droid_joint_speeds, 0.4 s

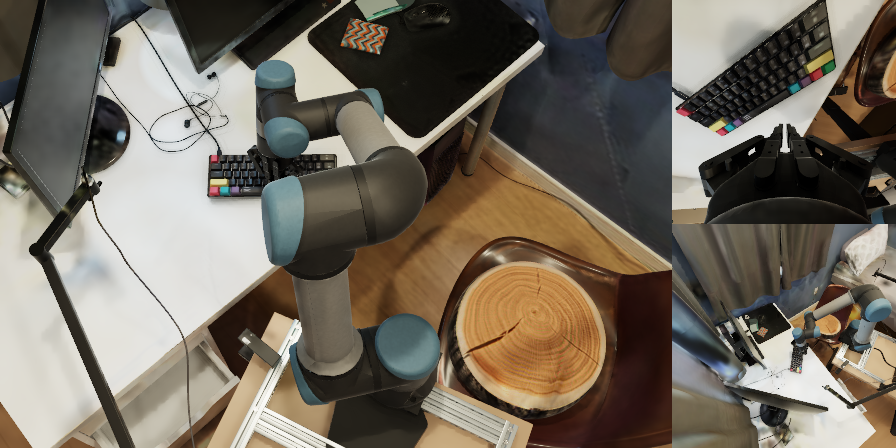R joints -143 -72 113 -112 -82 42, 399 -250 102, -9 34 -94, -99 9 12, 7. Camera -20 354 1603, 16 -35 -92, -91 -41 0

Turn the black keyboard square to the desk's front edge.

[0.25, 0.39, -0.45, -0.48, -0.23, -0.34, 1.00]
